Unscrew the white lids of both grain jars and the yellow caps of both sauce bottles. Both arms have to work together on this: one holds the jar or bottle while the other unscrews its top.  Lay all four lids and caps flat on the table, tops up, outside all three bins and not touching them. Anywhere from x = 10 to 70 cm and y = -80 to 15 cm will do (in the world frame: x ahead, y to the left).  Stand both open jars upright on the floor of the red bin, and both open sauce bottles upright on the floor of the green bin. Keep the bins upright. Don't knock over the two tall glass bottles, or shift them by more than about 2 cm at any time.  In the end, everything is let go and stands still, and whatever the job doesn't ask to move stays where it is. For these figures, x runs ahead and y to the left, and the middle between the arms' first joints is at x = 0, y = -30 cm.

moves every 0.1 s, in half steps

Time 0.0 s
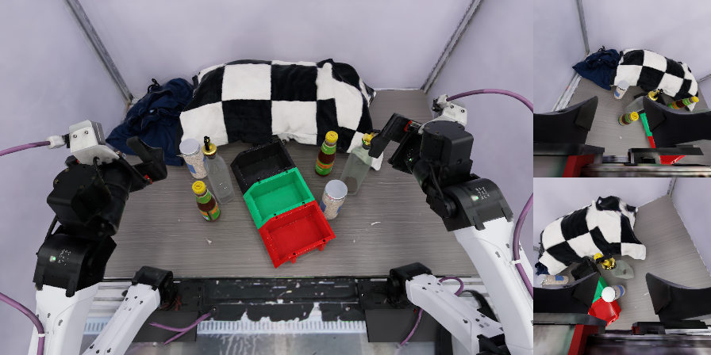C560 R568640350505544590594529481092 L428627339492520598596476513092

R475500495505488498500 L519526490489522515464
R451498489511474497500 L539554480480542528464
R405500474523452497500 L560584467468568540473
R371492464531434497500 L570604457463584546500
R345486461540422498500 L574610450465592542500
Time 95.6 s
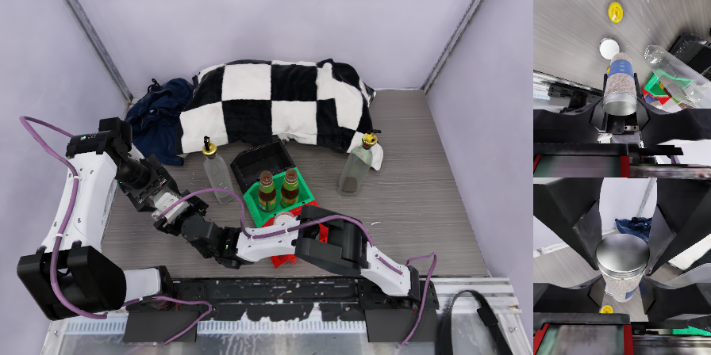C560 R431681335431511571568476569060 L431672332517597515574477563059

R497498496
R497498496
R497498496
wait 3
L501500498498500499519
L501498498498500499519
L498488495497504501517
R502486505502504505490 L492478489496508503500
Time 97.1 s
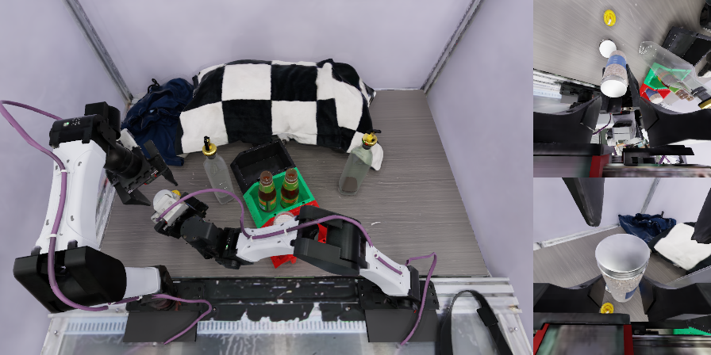C560 R431684334429514569565474572060 L430661333518597517581476553077

R502478505502504508490 L484464488499530506500
R503482504502504505490 L486482488498522503500
R503486504 L492492486498516503500
R502490501 L493502484496510503500
R502492501 L493502487496508503500
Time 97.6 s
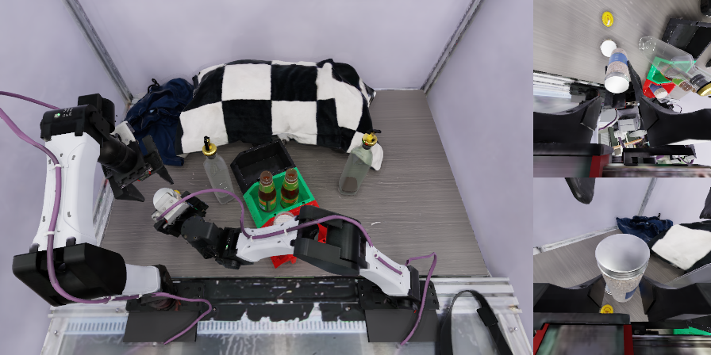C560 R431683335430512571567475570060 L429657333518597516586476546077

R500492500 L494502490498506503500
R498492499 L493502492498506503500
R498492499 L494502494
R498492499 L494502494
R500494500 L495502497
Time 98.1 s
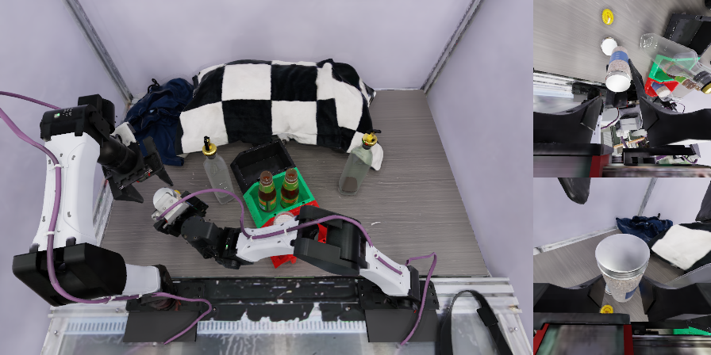C560 R431682335430512571567475570060 L428657332518597515587477543077

R500494500 L496502500
R500494500
R500496500
R500496500
R501496498
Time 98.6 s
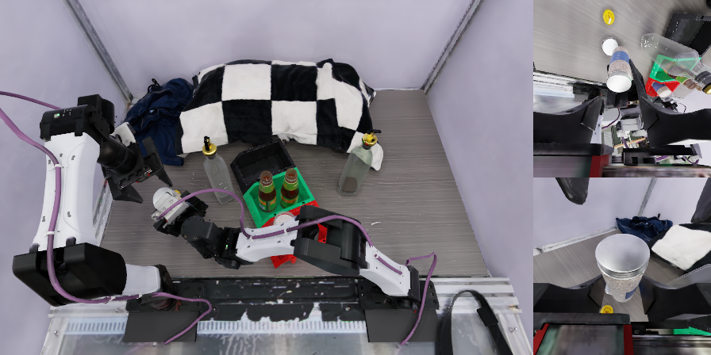C560 R431682335430512571567475570060 L428657332518597515587478543077

R501496498
R501496498
hold
R500496500
hold
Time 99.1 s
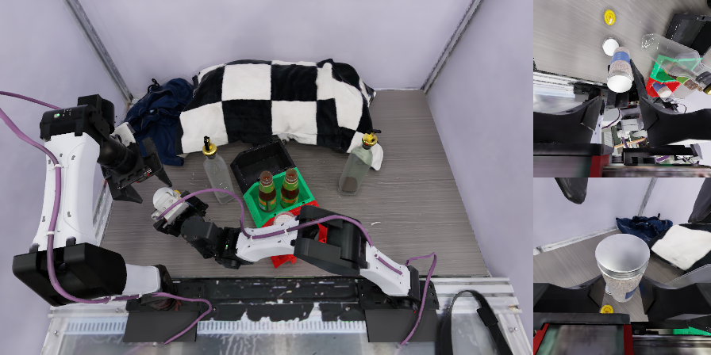C560 R431682335430512571567475570060 L428657332517597515587478543077

hold
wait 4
L502516501503510502500
L505530503507522504500
L508544502509536505500
L509546505514546508500
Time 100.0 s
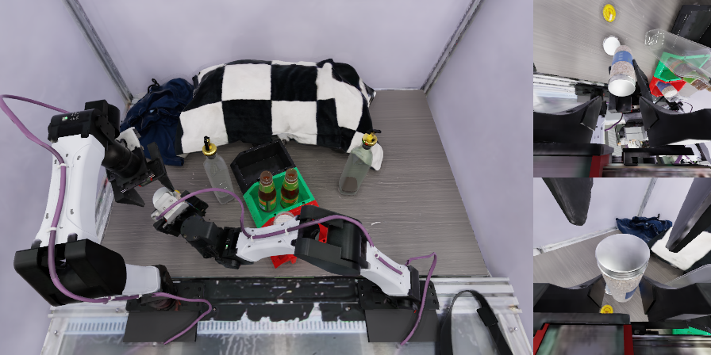C560 R431682335430512571567475570060 L428662331518598511590479538077

L509534508518548508494
L508524509518546508495
L506514510517534507494
L504510509513526505500
L502506505510516503495
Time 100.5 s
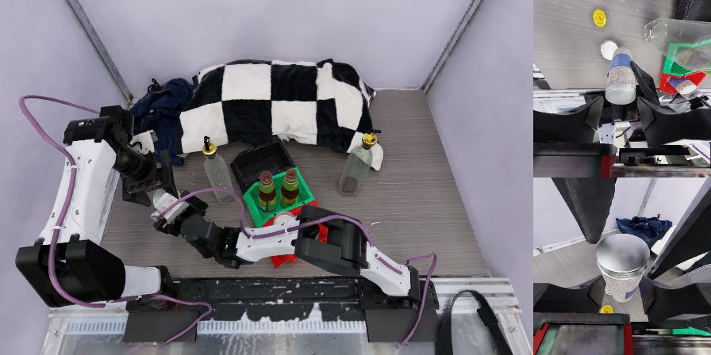C560 R431682335430512571567475570060 L430667331518598512596480519071

L501502503510512503500
L501502503508508502500
L502500501508508502500
L503500502508506502500
L503498502508506502500
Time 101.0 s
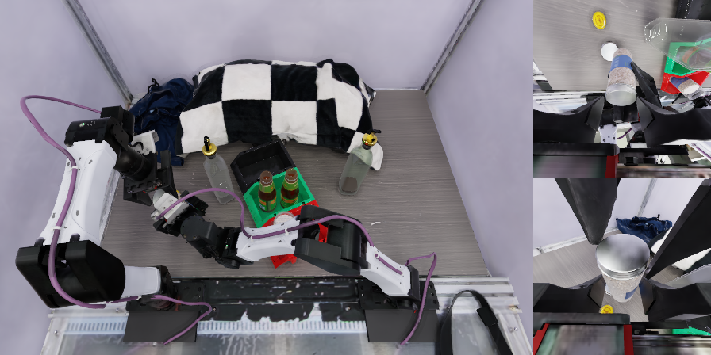C560 R431682335430512571567475570060 L430667331518598513597481516068

L502498501506504501500
hold
L499500502502502501472
L499502502500500500472
L500502500500500500480
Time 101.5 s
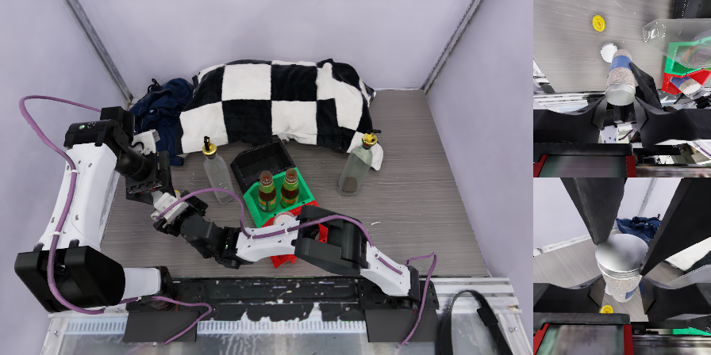C560 R431682335430512571567475570060 L430667331517597515597481513056

L500502500500500500485
L502502501497484498485
L502500501494468494485
L502500501488432489490
L499500502480398482490
L500500500474366476490
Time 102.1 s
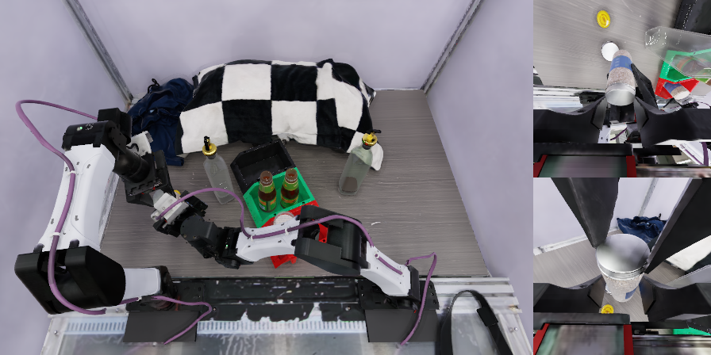C560 R430682334430512570566475571060 L430667331517597515591479535055

L500500500472348473490
R503498502 L500500500472340473490
R503496504 L498498499471340474490
R503496504 L499498497473352475490
R503496504 L497498496473362475490
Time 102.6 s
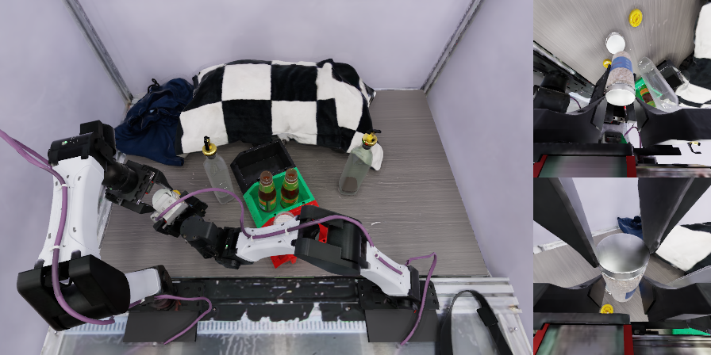C560 R430682334429513570566474571060 L429668331517597516538479590055

R502496501 L498498495477392480490
L498498495481418485490
L498498492485448489490
L497496489488468493490
L495488488490480494490
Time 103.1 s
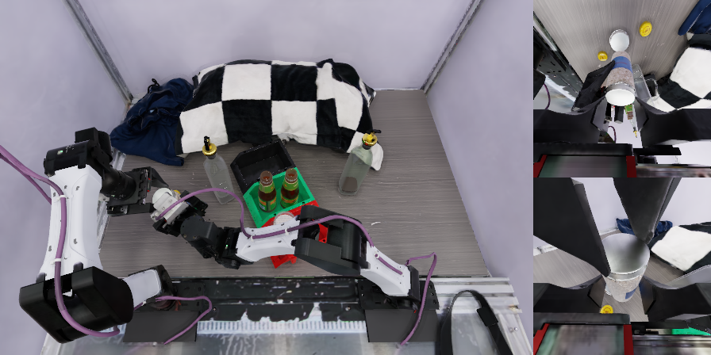C560 R431682335430512571567475570060 L429667331517597517494484599055

L493480487491486495490
L489470487493492496490
L486462488494494499490
L485466494494498499490
L484474500496502500490
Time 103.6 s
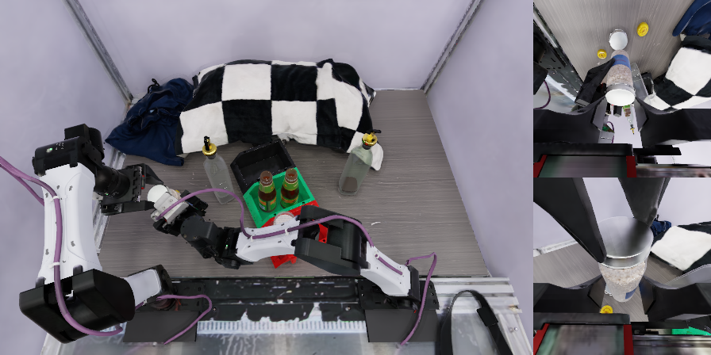C560 R431681335431511571568475569060 L428662331516597518492483598055

R498504499 L490486497492502498490
R499504497 L494492494492500498490
R499504497 L497494494492500498490
R497504496 L497494494494498499490
R499504497 L497494494494498499490
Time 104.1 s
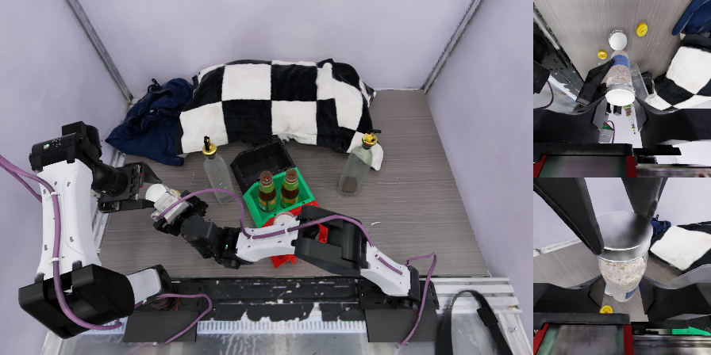C560 R431681335431511571568475569060 L427662331517597517494483598055

R499504497 L496494495494496499490
R499504497 L496496495494498499490
R497504496 L497498496
R499504497
hold
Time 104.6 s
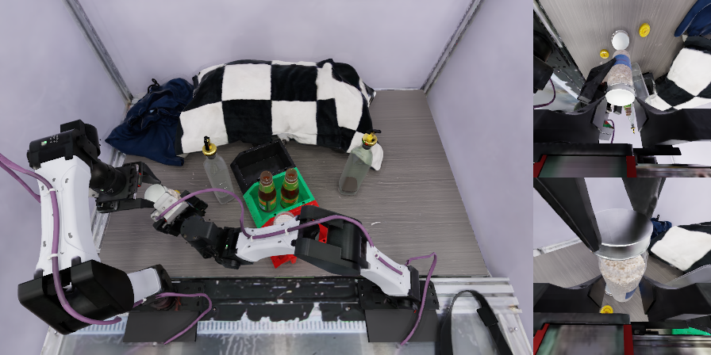C560 R431681335430511571567475570060 L427661330517597515493486599055

hold
hold
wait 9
R510498494497494496490 L486490501503504504490
R518494489494486494490 L471480502506510510490
R534484485489478491490 L446474486513524535490
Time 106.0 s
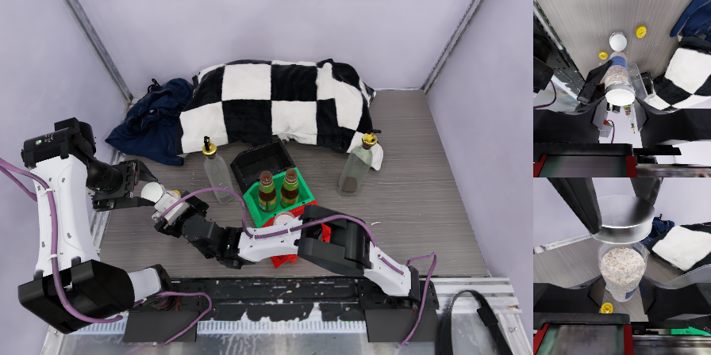C560 R431681333429513569565475572060 L425659331516597517494484599055

R545474486487474490490 L430476465519538556490
R553468491486474492490 L425490442518550574490
R559470494486474492490 L419494431518558586490
R558482491484474491490 L421532432504562583490
R556492486483472490490 L418566442488564578490
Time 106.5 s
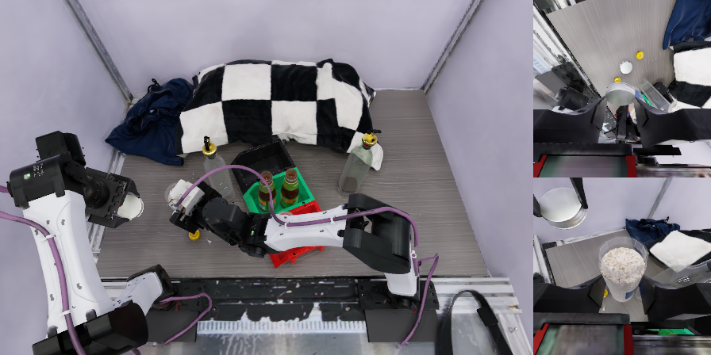C560 R443670331419519555552480583060 L413658319482594528531479593055

R555498483483472490490 L429614460468562557490
R555500483484472491490 L438644476459560541490
R557498484484474491490 L469656498460542510490
R557496484485474494490 L496658516468526487490
R559494485485474494490 L528640541478504465490
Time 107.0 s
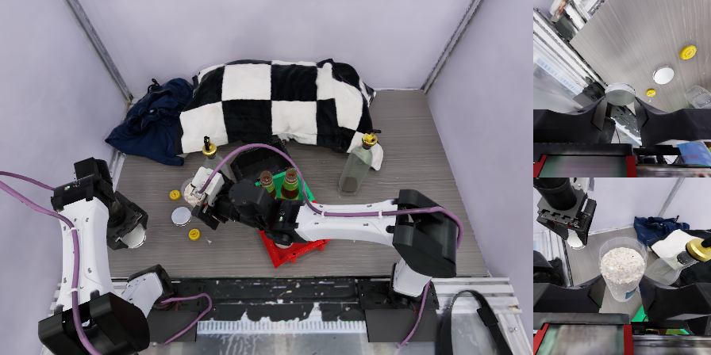C560 R455662329412524542540486591060 L408685312478597506557507582055

R560494483486474497490 L551628556487488449490
R562494484486474497490 L551604556499486458490
R564494484486472497490 L541588549508490470490
R563496485486474497490 L528576532511494485490
R562498484486474497490 L518572521509496492490
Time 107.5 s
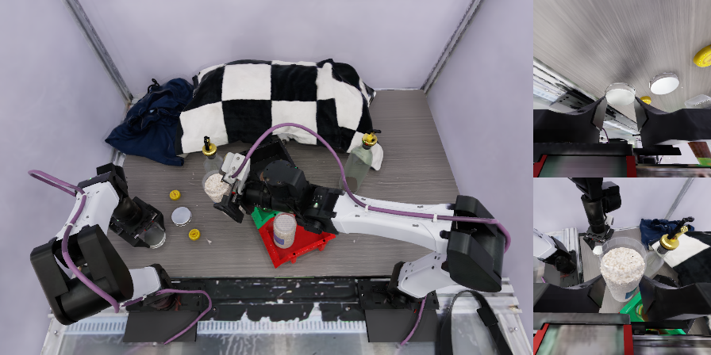C560 R467654328408524530529492595060 L414702317497600498554503584055

R558502482489476496490 L515560511505496496490
R556506481489476496490 L514548503503498495490
R556512481489476496490 L512530502
R557514484489478496490 L512520502
R560514483489478496490 L513514501
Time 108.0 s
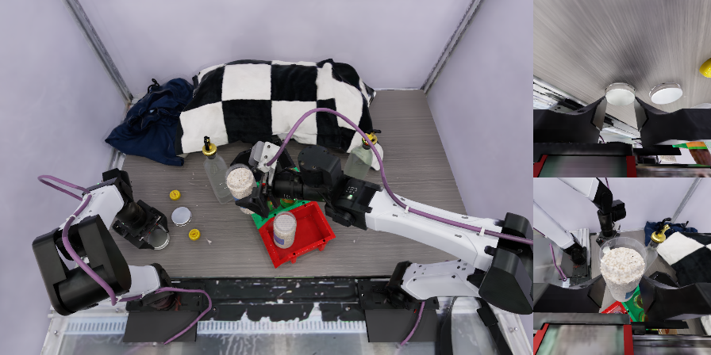C560 R481647326404521520519497598060 L414709318498600500554501584055

R561514482487478495490 L514512496
R566516480486478497490 L515512494
R572518479486478497490 L515512494
R583524475486478497490 L514510496
R588526474485478498490 L510508499
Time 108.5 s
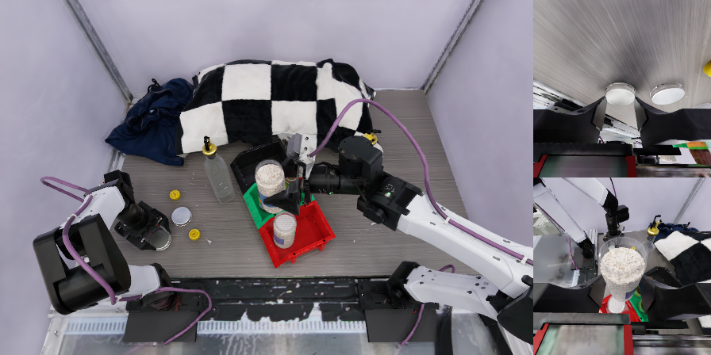C560 R497641324402517513513501599060 L415710318499600500554501584055

R595532471487478499490 L506504501
R597538470488480500490
R592554471492482502490
R585568475494484503490
R560590479496482503490
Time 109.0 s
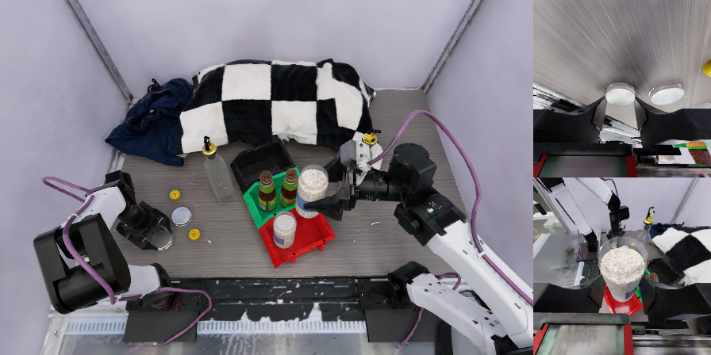C560 R516642321401511512512501599060 L416710318500600500553500585055

R536602486499480502490
R510600490500478500490
R497592496503478499490
R495574502503482499490
R494568506500488500490
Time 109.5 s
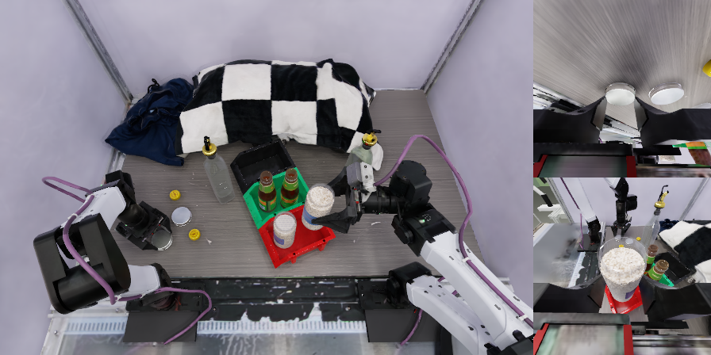C560 R521656318401509505505499600060 L416710318500600500553500585055

R496568507497492498490
R498568508495494497490
R498566508493494496490
R498566508493496496490
R498574508495496497490
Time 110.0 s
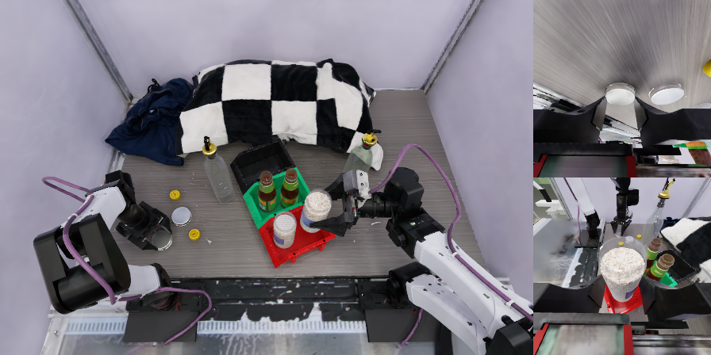C560 R521664319400509504504496600060 L416710318500600500553500585055

R499580506498496499490
R499598506
R499610506
R500606504
R500594500497496498490
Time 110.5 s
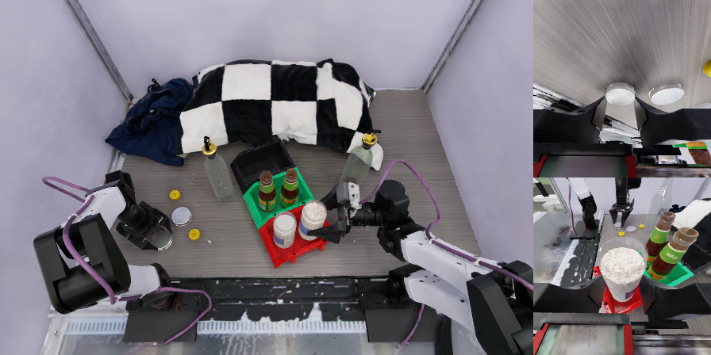C560 R520680319401510504504500600060 L416710318500600500553500585055

R502572497498496499490
R503556495497496498490
R503542495
R504532493495496497490
R505530491495496497490
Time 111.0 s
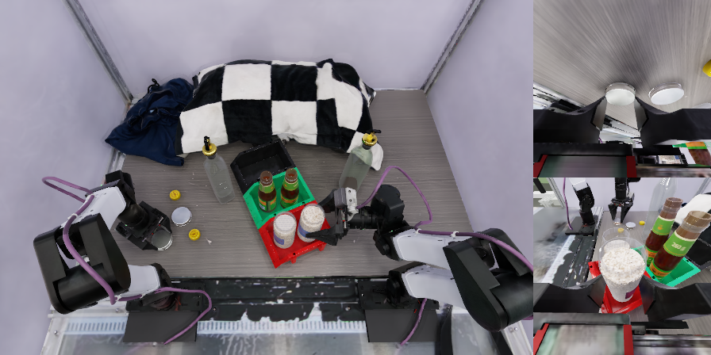C560 R520685320400509504504498600060 L416710318500600500553500585055

R504532489490496497490
R505534487489496496490
R505536487487496495490
R505534487487496495490
R503524490490496497490
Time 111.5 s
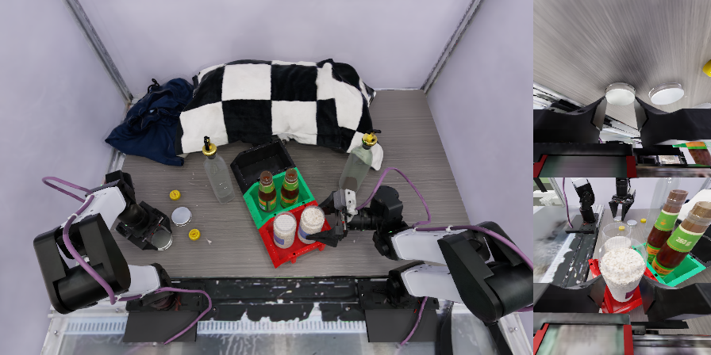C560 R521688319401510503503500600060 L416710318500600500553500585055

R502514492494498499490
R501506494
hold
hold
hold
hold
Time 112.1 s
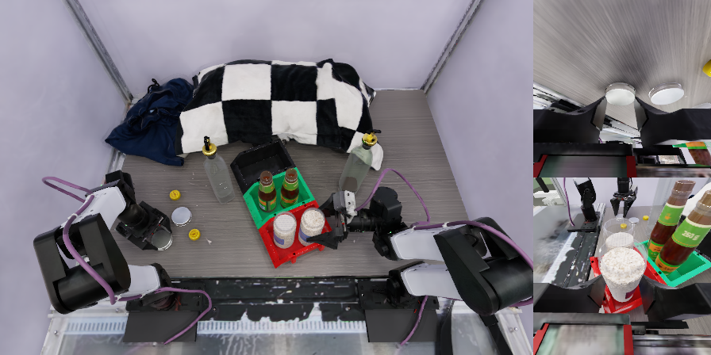C560 R521689319401511502502502600060 L416710318500600500553500585055

R500498500500500500516 L500500500500500500527
R500500500500500500516 L500500500500500500527
R500500500498500499514 L500500500500500500524
R501506498493500496500 L500498500
R505500496489502496500 L501486494496500500500
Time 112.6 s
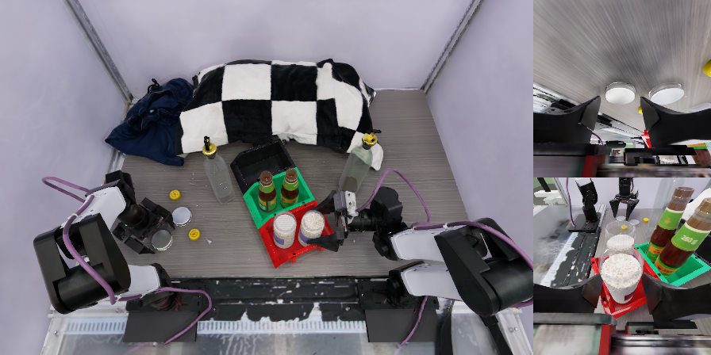C560 R521688318400510501501500600074 L416710318500600500553500585081

R506492494485502494500 L504474489494500499500
R509470496485502494500 L505446487494500499500
R511454497485500494500 L504416489495500497500
R512432500485500494500 L500388496
R513426498483500493500 L501376494500498500500
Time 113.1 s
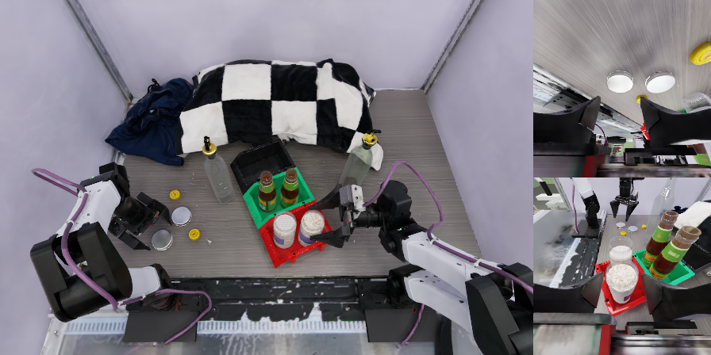C560 R522679318400509501501498600074 L416702319500600499553501584081

R513420493481500494500 L502398492500498500500
R516414493479500493500 L504422489498498499500
R515412494481500494500 L504454484
R514412496485500494500 L505472487
R510436494487500495500 L503482490
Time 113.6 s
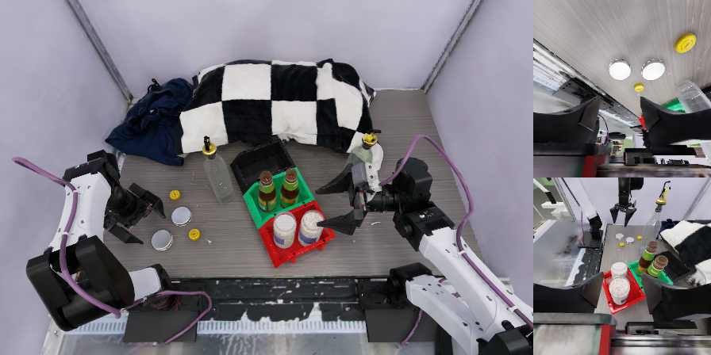C560 R524657320400509502501497600074 L415690319500600500553500584081

R507456495489500496500 L501484494
R505482496489500496500 L499484497
R504494497490502497500 L498484499
R503498499493502496500 L498486499
L498490499
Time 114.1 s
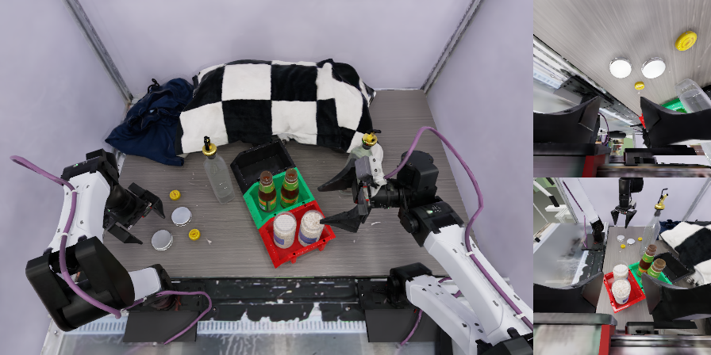C560 R525653319400509501501500600074 L416688319500600499553501584081

L499496497
R502494501 L500498500
R501494503
hold
R501502503
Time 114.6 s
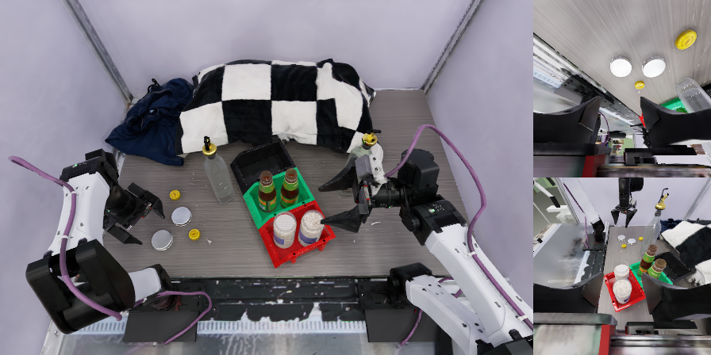C560 R525652319401510501501502600074 L416688318500600499553500584081

R500504504
R500502504
R500502504
hold
hold
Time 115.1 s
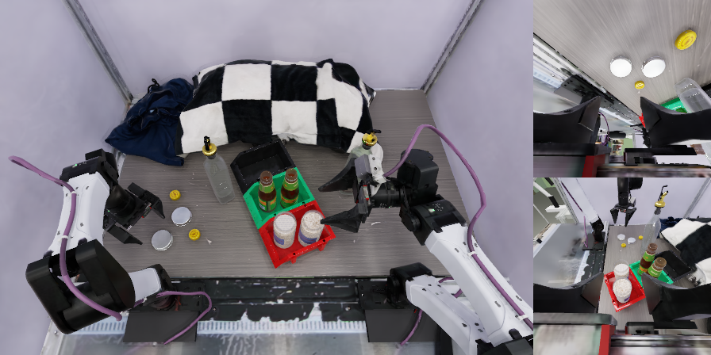C560 R525653319401511502502503600074 L416688318500600499553500585081

hold
hold
hold
hold
hold
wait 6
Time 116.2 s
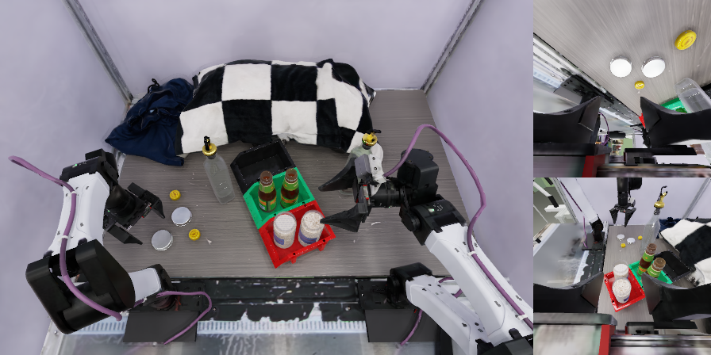C560 R525653319401511502502502600074 L416688318500600499553500585081

hold
